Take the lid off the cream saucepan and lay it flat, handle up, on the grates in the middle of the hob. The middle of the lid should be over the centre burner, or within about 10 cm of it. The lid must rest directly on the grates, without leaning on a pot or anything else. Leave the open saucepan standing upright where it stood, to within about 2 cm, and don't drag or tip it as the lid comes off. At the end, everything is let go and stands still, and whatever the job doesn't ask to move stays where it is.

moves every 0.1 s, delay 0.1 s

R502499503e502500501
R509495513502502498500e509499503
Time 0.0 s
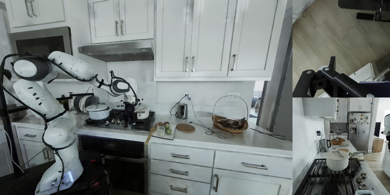C510 R471582403498595467437524574087e367488377

R519489530503504497500e519497507
R531483550506507495500e531496513
R541478571508510493500e544496520
R549476589509512493500e554497529
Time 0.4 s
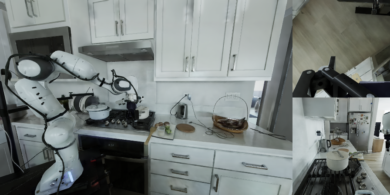C510 R476579411501596471440524577087e370487378

R552475604511514493500e562500538
R551476619512516493500e565505547
R548478630513517494500e566510556
R535486595509513497500e550510545
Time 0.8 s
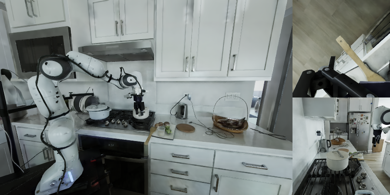C510 R488570442507598483453519586087e383487387

R528488602509512497500e547515550
R521488613511513498500e543520555
R512485633513515497500e540525563
R508488601509511498500e529521551
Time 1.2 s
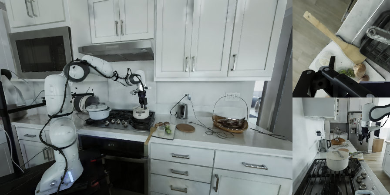C510 R494567474510599493465510593087e396490400

R501492603509510498500e525525554
R495494603510511499500e521529555
R487493610511511499500e517533558
R480495609511510500500e513535558
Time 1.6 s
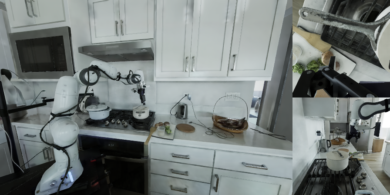C510 R491564506511599503474500597087e402497415

R477497597509508500500e510534553
R482499577507507500500e507530543
R490499551505505500500e506523531
R499498528503504500500e505516519
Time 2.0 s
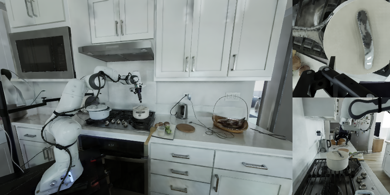C510 R482564534512599512481491598087e404504427

R504497512501503500500
R505496504
R503497501
hold
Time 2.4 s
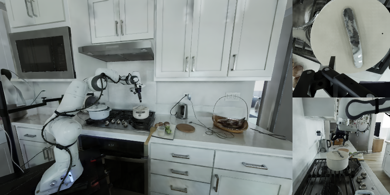C510 R483563539513598513482489598087e405507431

hold
hold
hold
hold
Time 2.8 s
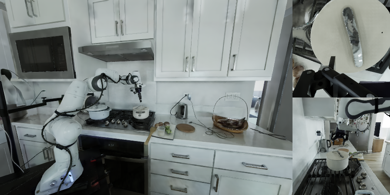C510 R483563539512598513483489598087e405507432

hold
hold
hold
hold
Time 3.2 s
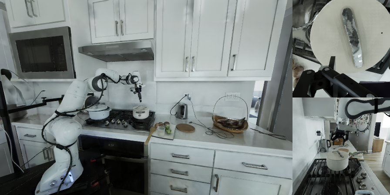C510 R483563539512598513484489598087e405508432

hold
R501509500500494500500
R502518500499488499500
R503526501498481498500
R504531502498477497500
R505532503499479497500
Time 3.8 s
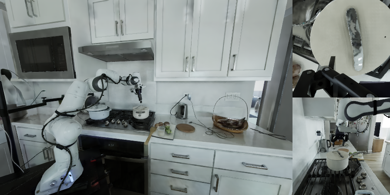C510 R483567539512599511474492596087e406508433

R505532503500483498500
R504527502501489498500
R503522502502493499500
R502513501502495499500
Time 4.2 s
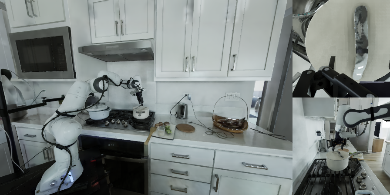C510 R484576540512599511461494592087e406510434

R501506500502496499500
R500503500502496500460
R500502500502496500460
R500502500502497500460
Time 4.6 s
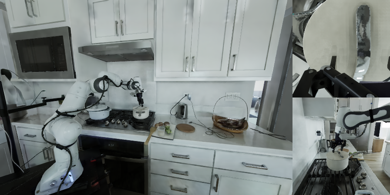C510 R484579540512599511460495591078e407510434

R500502500502497500460
R500502500502497500460
R500502500502497500460
R500502500502497500460
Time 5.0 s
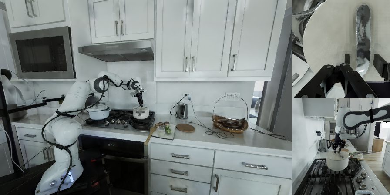C510 R484579541512599511460494591038e407510434

R500502499502497499467
R500501498501498499477
R499500497500499499479
R499496497500499500479
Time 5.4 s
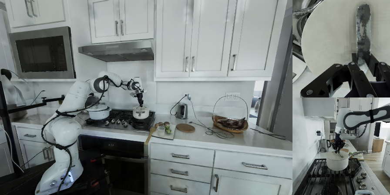C510 R485579541512598513458493590021e407510434

R499492497499500500479
R499483497
R499474498
R499465498
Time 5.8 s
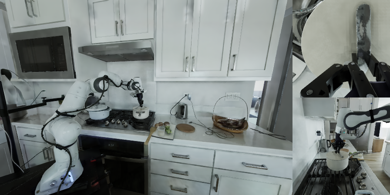C510 R485579541511598514457493590021e407509433

R500456498
R501461498
R502470499
R502480499
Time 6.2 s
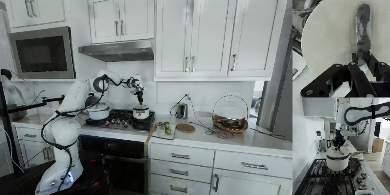C510 R484572540511598514457492590021e407509433

R501487500
R501489500
R501489501
R502489501
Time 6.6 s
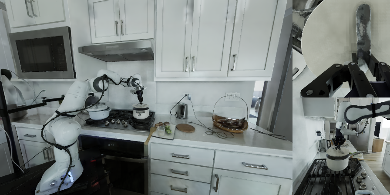C510 R484570540511599513457493590021e407509432

R503491502
R503496502
R503500502
R502503502
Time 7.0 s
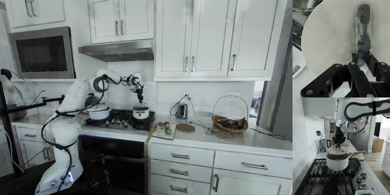C510 R484567540511599513457493590021e407509433

R502503501
hold
hold
hold
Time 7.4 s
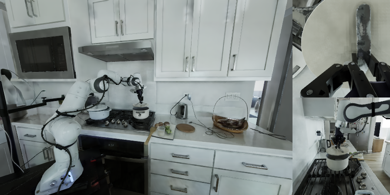C510 R485568541511599512457494590021e407510433

R500498499
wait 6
R487500505500498500490
R476500510
R463500516500495500490
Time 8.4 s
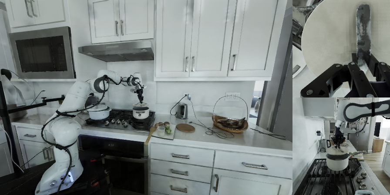C510 R484568541512598513457493590021e407510434

R454500519500494500490
R456500517500494500490
R456500515501494500490
R456500514501493500490
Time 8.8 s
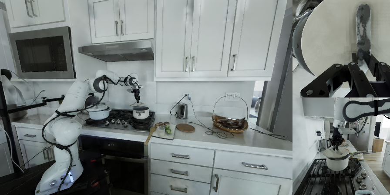C510 R473568548511599513452494588021e404509435

R462500512501493500490
R460500514501493499490
R458500516501492499490
R462501515501493499490
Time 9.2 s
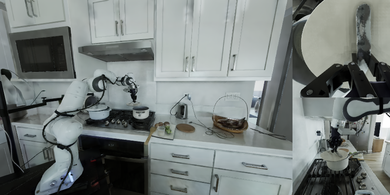C510 R461567552509599513446494584021e400508435

R460502516501492499490
R459502517501492499490
R463502515501492499490
R462506516502492500490
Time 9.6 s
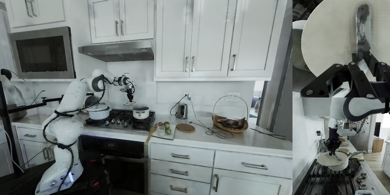C510 R449568557509599514440494580021e397508437

R461510517502492500490
R465512516502493500490
R466520515501493499490
R468527516501493499490
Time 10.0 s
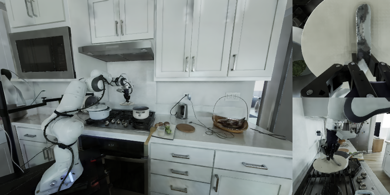C510 R438569562507599515435493576021e395508438

R473528515501494499490
R479537513501496499490
R485543511502497499490
R489541508
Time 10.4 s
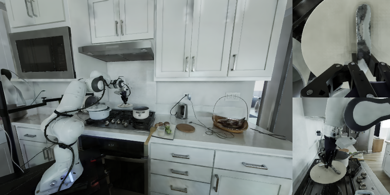C510 R430577566507599515431494572021e393509439

R493544505
R495543503
R496541502
R497537501
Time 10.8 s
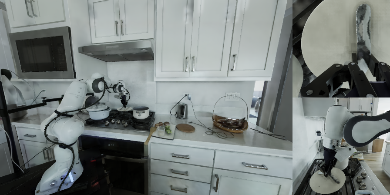C510 R429590567507599515430494571021e392511441

R497531501
R497525501
R497519502
R497515502
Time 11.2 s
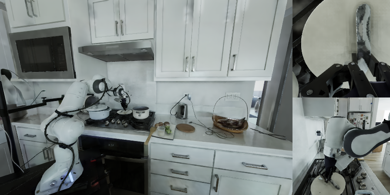C510 R429599567507599515430494571021e393512442

R497513502
R497513502
R497513502
R497511502
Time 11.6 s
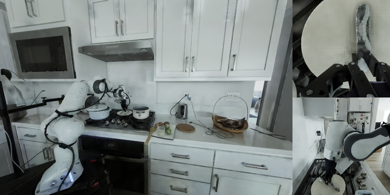C510 R428602567507599515430494571021e393513443

R498510502
R498510502
R498508502
R498506502
